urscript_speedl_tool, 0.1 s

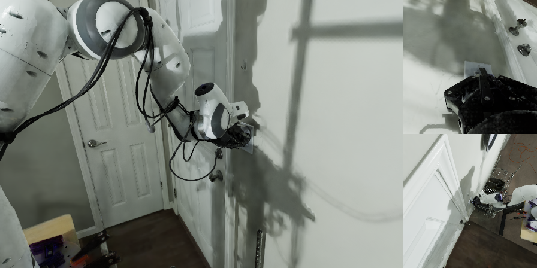R 164 362 854, 47 75 46, -69 -1 72, 0. Camera 526, -1 35 94, 100 4 0

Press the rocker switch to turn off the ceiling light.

speedl(in_tool([-0.014, -0.006, 0.016, 0.00, 0.00, 0.00]), a=5)
rq_move(254)
